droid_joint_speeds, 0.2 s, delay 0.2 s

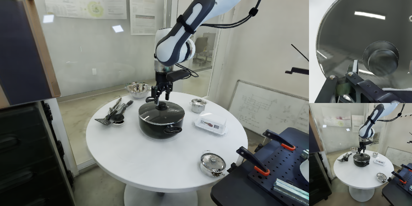R joints 8 34 4 -110 -4 144 3, 611 133 164, -1 1 -100, -21 98 1, 77. Camera 45 569 520, 73 -51 -45, -56 -83 2

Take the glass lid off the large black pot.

[0.00, 0.05, -0.01, 0.01, 0.00, 0.04, 0.00, 0.12]
